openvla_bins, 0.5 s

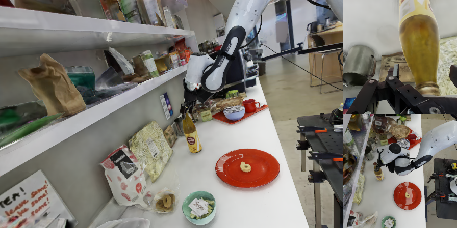R 86 7 937, -10 81 58, -58 43 -70, 72. Camera 537, -31 -91 -29

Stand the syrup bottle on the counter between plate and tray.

128 127 128 128 128 128 126
